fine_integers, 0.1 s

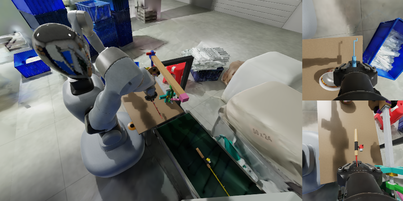R 384 -53 580, 25 23 -94, 97 -13 23, 5. L 287 561 475, 27 7 -96, 5 99 9, 16. Camera 75 -585 1304, 32 57 -76, 87 -49 0
38367,-5312,58003,-22907,-20747,-5473,494,28658,56116,47515,909,28700,1150,1571

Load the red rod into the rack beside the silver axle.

38992,-1832,57446,-22835,-20674,-6367,0,28665,56106,47486,885,28697,1148,0
